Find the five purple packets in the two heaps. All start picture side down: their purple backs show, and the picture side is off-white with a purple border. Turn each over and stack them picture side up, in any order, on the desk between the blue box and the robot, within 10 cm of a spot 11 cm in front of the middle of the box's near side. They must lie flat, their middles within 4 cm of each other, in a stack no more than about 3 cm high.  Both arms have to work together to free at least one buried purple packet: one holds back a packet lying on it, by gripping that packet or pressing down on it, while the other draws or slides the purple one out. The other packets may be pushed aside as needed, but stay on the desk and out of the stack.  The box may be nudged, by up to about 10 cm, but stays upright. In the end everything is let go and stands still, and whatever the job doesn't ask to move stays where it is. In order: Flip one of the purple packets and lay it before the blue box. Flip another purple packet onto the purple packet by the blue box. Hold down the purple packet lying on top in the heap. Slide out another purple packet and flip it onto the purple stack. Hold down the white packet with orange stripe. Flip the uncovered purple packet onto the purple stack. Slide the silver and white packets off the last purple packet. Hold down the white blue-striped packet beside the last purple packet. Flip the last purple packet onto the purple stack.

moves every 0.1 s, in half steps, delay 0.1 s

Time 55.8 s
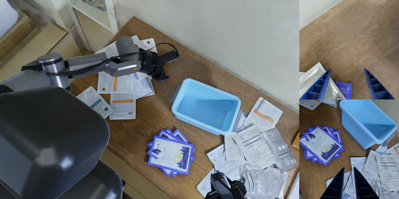C570 R554718266489571570588475540018e526639169 L519753381555580524529509405062e423681340

L520536503500500497500
L513528501
L503522497
L490512493
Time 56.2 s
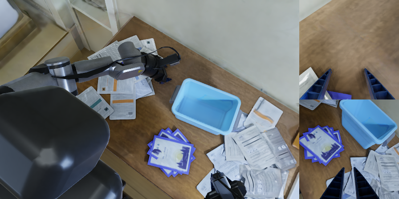C570 R554718266489571570588475540018e526639169 L522760382556579524529508405062e428682337

L479508488500500503500
L463508486499500507500
L457508484497500509500
L457508484497500509500
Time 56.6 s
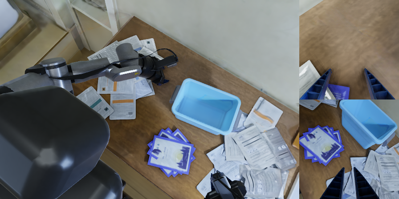C570 R554718266489571570588475540018e526639169 L518760380555580524529508405062e423683338

L460508484496500507500e465502513
L462508485494500506500e465500513
L460508486496502504500
L457508484
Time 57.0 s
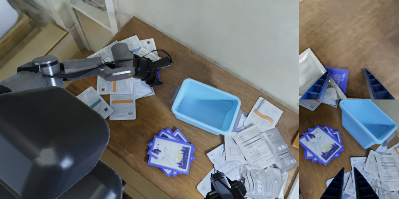C570 R554718266489571570588475540018e526639169 L511760377552583522529507405062e416684340

L453508482497500506500
L443510478499500507500
L435510475499500507500
L427510471499500507500
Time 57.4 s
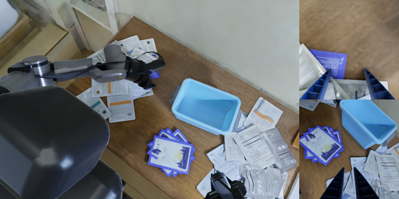C570 R554718266489571570588475540018e526639169 L502760373550584521529506404062e407686341

L425510471497498509500
L436512477497498509500
L450512482497500506500
L469512489
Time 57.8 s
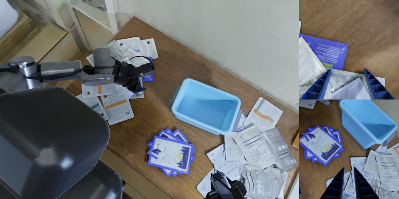C570 R554718266489571570588475540018e526639169 L491760369548585520529507404062e396686340

L483512495
L489512495
L490510496
L490510496
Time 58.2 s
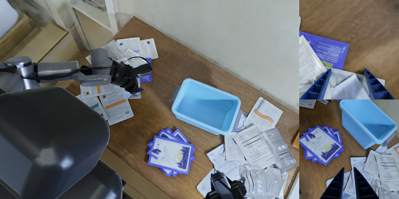C570 R554718266489571570588475540018e526639169 L489760368548586520529506404062e395686340

L490510496
L490510496
L490510496
L490510496
L491510497
L491508497
L491508497
L491508497
L491508497
L491508497
L491508497
L491508497
L496504499
L501500499
L510492504499504507505
L517486511499508510505
L524484524499518516508
L529484534497526520506
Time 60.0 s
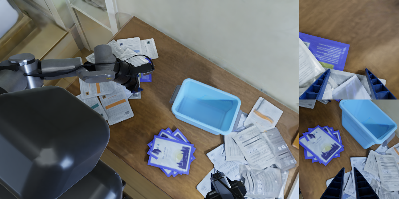C570 R554718266489571570588475540018e526639169 L489760369542589516524506403067e400684343

L533480538497528520507
L534482536497528520505
L540488531500518508500
L546492525501510496500
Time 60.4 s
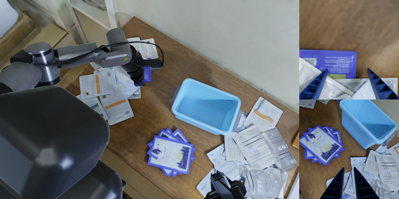C570 R554718266489571570588475540018e526639169 L493758376530595507504506400075e415676347

L537500516501506493500
L533502512501502490500
L523504505501500493500
L513506501
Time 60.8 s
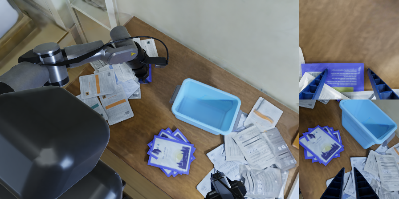C570 R554718266489571570588475540018e526639169 L498760379533594506501506400075e422675345

L511504500
L511502500
L508502500
L507502498
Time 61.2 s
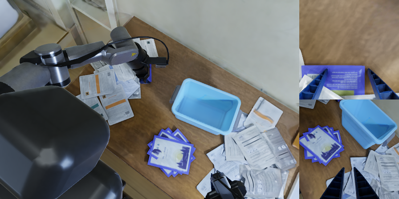C570 R554718266489571570588475540018e526639169 L499761380533594506502506400075e423675345

L506502497
L506502497
L504502499
L504502499
L506502497
L506502497
L504502499
L504502499
L504502499
L506502497
L506502497
L504502499
L504504499
L506504497
L506506497
L504506499
L503506497
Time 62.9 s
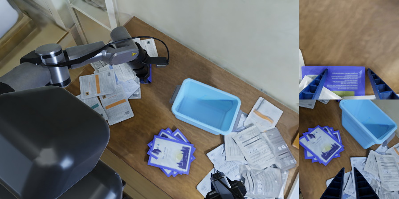C570 R554718266489571570588475540018e526639169 L499761380534594506502506400075e423675345

L500500500500500500500
L500500500
L507494501
L506490500
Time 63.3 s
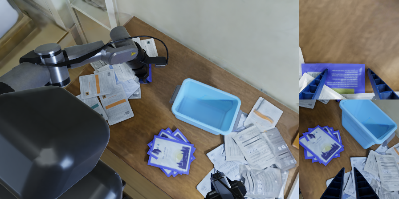C570 R554718266489571570588475540018e526639169 L498761380533594505502505400075e423675345

L506492500
L507494501
L507494501
L507494501
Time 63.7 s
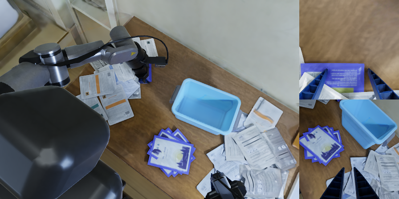C570 R554718266489571570588475540018e526639169 L498760379533594505502505400075e423675345

L503496503503502500507
L497496503501502501507
L489498503500502506508
L483498503500502508505
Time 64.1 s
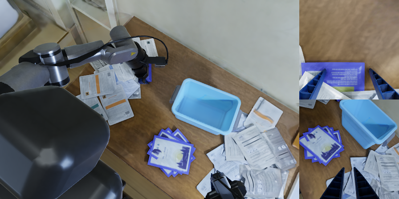C570 R554718266489571570588475540018e526639169 L497760380531595505501505400082e422675345

L480498500500502508500
L477498497500502508500
L476498493500500508500
L476500490502500510500
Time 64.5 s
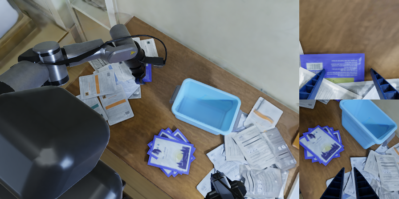C570 R554718266489571570588475540018e526639169 L493760379525597505500505400085e422674346

L476502490502500510500
L476502488500500508500
L474502489500500506500
L473502490
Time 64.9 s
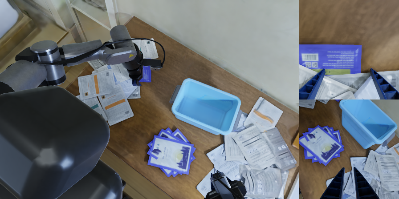C570 R554718266489571570588475540018e526639169 L488760377520598505500505400085e419674347

L472502489
L470502491
L477502492
L482502493
